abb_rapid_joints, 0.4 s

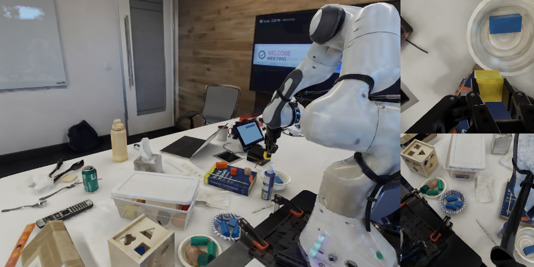R joints -62 36 16 -121 -27 165 -77, 441 -420 178, 15 -11 -98, -76 62 -18, 30. Camera -93 563 667, 69 -64 -35, -67 -74 4
MoveAbsJ [-62.5,35.5,15.8,-121.1,-26.5,164.7,-76.7], vmax, fine, tool0;
g_MoveTo 30.3;

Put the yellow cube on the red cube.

MoveAbsJ [-54.5,35.9,20.1,-114.2,-21.3,150.2,-65.2], vmax, fine, tool0;
g_MoveTo 0.4;
